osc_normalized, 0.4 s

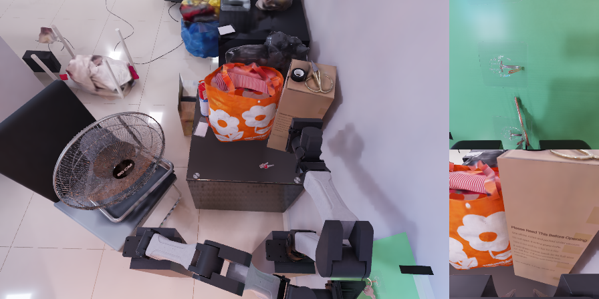R 378 -250 312, 90 0 -43, 0 -100 0, 22. L -99 -390 316, 0 -99 15, 1 -15 -99, 6. Camera -119 4 1101, 49 0 -87, 2 -100 1

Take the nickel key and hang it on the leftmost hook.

[0.000, 0.000, 0.000, 0.000, 0.000, 0.000, 0.40, 0.003, -0.001, -0.008, 0.004, -0.003, 0.007, 0.36]
